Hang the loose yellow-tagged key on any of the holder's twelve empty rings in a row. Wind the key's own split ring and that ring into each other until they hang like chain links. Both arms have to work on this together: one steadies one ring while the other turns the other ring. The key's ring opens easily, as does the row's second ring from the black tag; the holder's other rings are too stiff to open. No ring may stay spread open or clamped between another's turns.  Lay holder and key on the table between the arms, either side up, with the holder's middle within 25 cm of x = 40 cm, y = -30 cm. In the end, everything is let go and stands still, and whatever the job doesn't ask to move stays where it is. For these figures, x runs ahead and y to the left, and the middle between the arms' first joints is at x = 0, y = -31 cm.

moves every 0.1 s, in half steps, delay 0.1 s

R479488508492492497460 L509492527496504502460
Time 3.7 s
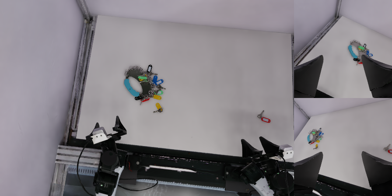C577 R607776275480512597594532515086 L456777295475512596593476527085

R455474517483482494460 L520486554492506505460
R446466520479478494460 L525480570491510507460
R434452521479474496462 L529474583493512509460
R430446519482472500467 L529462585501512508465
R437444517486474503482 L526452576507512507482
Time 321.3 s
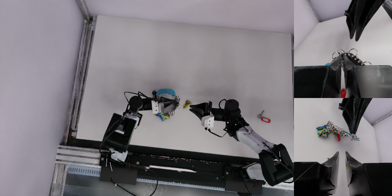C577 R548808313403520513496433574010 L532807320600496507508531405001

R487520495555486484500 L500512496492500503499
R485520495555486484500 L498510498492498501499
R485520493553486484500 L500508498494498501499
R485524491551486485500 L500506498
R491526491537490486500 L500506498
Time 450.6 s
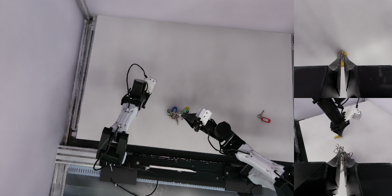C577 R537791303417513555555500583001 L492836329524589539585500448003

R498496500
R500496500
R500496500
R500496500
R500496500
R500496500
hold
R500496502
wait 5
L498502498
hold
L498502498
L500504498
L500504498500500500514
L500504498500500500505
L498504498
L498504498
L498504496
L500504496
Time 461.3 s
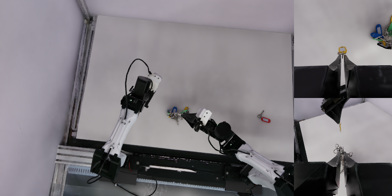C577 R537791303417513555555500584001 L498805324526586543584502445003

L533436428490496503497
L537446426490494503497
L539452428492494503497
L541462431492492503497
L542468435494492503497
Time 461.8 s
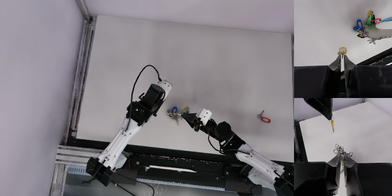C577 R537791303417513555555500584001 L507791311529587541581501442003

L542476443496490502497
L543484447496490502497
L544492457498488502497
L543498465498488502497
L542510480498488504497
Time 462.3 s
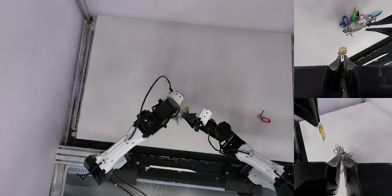C577 R537791303417513555555500584001 L517785299530587540580500440003

L541518488498490504497
L528518499499490506497
L524518503500490504497
L525516507502492502497
L523516508502494502497
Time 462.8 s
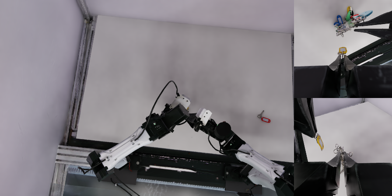C577 R537791303417513555555500584001 L523786295528587540582500442003

L525518511
L526520515
L528522517
L528522519
L526524519
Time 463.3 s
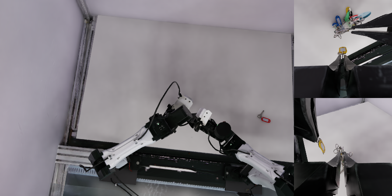C577 R537791303417513555555500584001 L526787295527588540582501442003

L522522518
L518520516
L513520513
L511518511
L509520511
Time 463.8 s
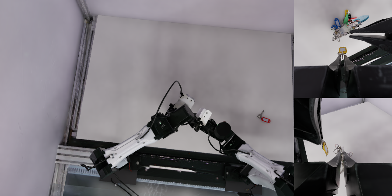C577 R537791303417513555555500584001 L527788296528587540582500443003

L509520511
L507518509
L505516506
L500510500
L498506498
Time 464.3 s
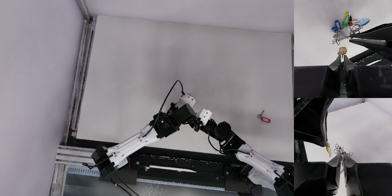C577 R537791303417513555555500584001 L529790298527587541583501444003

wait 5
L500498502
L502498504
L505498508
L507498511
L512498515
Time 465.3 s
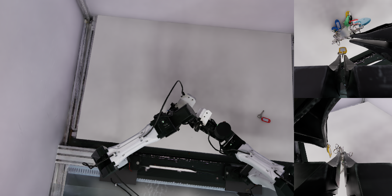C577 R537791303417513555555500584001 L529791298526587541583502444003

L516494516
L516490520
L519484524504502496497
L519478526503502494497
L519476526503502494497
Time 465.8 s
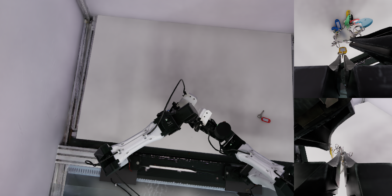C577 R537791303417513555555500584001 L530793299524589540583503444003

L519476524503504494497
L516478520503504494497
L514480515503504494497
L511480513503504494497
L511480511501504494497
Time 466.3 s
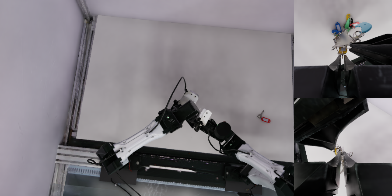C577 R537791303417513555555500584001 L531793301524588541583503445003

L511480511501504494497
L509480511501504494497
L507482507502504496497
L504490504
L504496500
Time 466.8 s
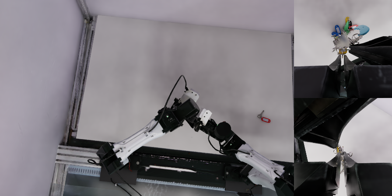C577 R537791303417513555555500584001 L533791302526587541583501444003

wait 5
L498502500
hold
L498504500
L496506500
L496508500
L496510502
L496512502
L496514502
L496512500
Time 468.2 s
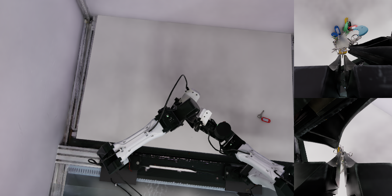C577 R537791303417513555555500584001 L533791303527587541582501443003

L496514500
L496514500
L496514498
L496512498
L496508498
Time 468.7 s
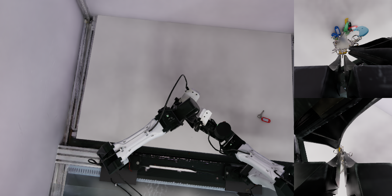C577 R537791303417513555555500584001 L533792303527587541582501443003

hold
hold
hold
hold
hold
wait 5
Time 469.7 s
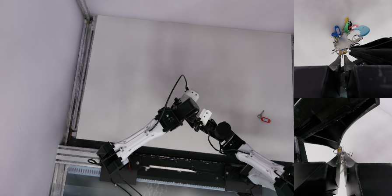C577 R537791303417513555555500584001 L533792303527587541582501443003

hold
hold
hold
R500500498
hold
R498500498
hold
R498500498
R498500496
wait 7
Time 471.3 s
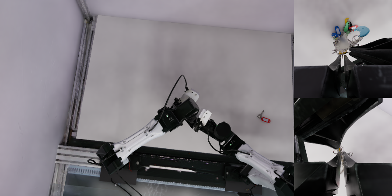C577 R537791303417513555555499584001 L533792303527587541582501443003

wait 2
R500500498
R498500496
R498500496
R498500496500498500500
hold
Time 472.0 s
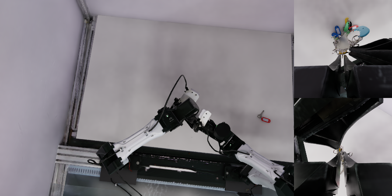C577 R536791303418513555556499583001 L533792303527587541582501443003

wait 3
R498500496
R497500494
R497500494
R495500492
R495500492498496500500
R495500492 L500500502
R497500494
R497500494 L502500504
R495500494 L502500504
R495500494
R497500494
R497500494
R497498494 L502498504
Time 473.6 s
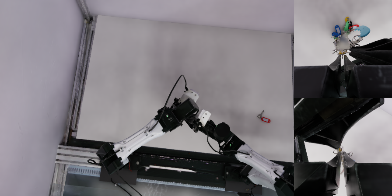C577 R536791302417513554555499584001 L532792303526588540582501443003

R498498496 L504498502
R498498498 L504498502
R503496506
R505496510
R505496508
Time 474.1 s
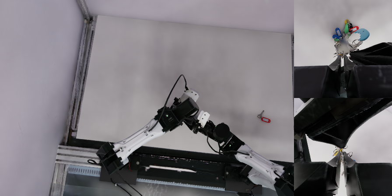C577 R535791301415513552552500585001 L533792303527587541582501443003

R505496508
R505498508
R505496508
R505496508
R502498504
R500498504
R500498504
R500498502
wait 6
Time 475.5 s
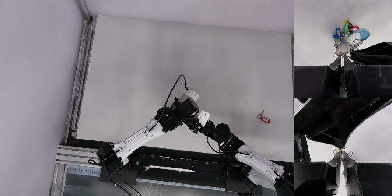C577 R535791301416513553553501585001 L533792303527587541582501443003

hold
L498500496
L495500494
L493500493
L491500491
L489500487
L486500485
L486500483
L488498483
L490498483
L490500485
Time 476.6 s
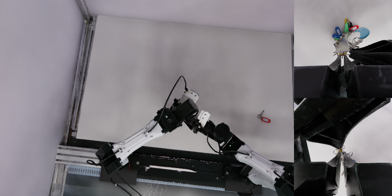C577 R535791301416513553553500585001 L532792302527587541582502443003

L490500485
L492500485
L492500485
L493500487
L493500487
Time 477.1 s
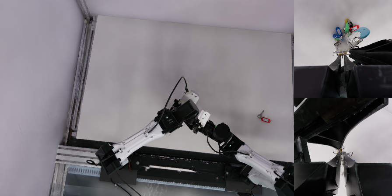C577 R535791301416513553553500585001 L532793302526587542582503443003

L495498486
L495498488
L497502490
R502502504 L497504492
R504502504 L497504494
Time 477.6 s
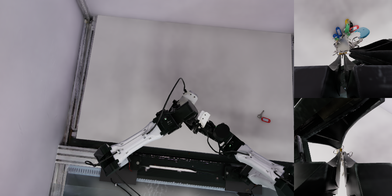C577 R535790300415512552552500585001 L531792301526586543583502445003

R504502504 L499504494
R504502504 L499504494
R502502504 L499504494
R504502504 L497504494
R504502504 L497504494
R502502504 L497504494
R502502504 L500504496
R502502504 L499504494
R502502504 L500504496
R502502504 L500502496
R502502504 L500502496
R502502504 L500502496
R502502504 L500502496
R502502504 L500502496
R502502504 L500502496
R502502504 L500502496
R502502504 L500502496
R502502504 L500502498
R502502504 L500502500
R502502504 L498500502
R502502504 L498502504
R502502504 L496500504
R502502502 L496500504
R502502502 L494502505
R502502502 L492500503
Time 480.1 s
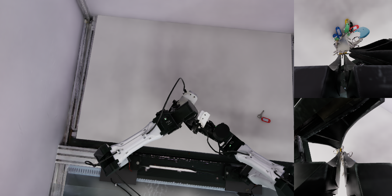C577 R535790300415513552552501585001 L531792301527587543583502445003

R502502504 L492500501
R502502502 L490500501
R502502502 L490500499
R502502504 L490500497
R502502504 L490500499
L490500499
L490500499
L490500499
L490500499
L490500499
L490500499
L490500499
L490502499
L490500501
L492502503
L492500505
L495500507
L495500509
